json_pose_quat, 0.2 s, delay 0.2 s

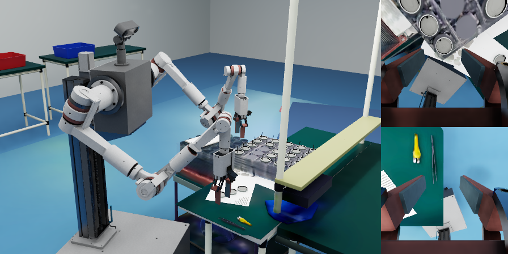R 593 -294 119, 0 0 -100, -38 -92 0, 54. L 548 241 176, 0 0 -100, 53 -85 1, 58. Base. Camera 897 -1636 902, -29 89 -34, 95 31 0
{"right": {"position": [0.593, -0.294, 0.119], "rotation": [0.000, -0.981, 0.194, 0.001], "gripper": 0.054}, "left": {"position": [0.548, 0.241, 0.176], "rotation": [0.003, 0.961, 0.277, 0.001], "gripper": 0.058}, "base": [0.000, 0.000, 0.000]}

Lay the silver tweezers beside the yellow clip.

{"done": true}
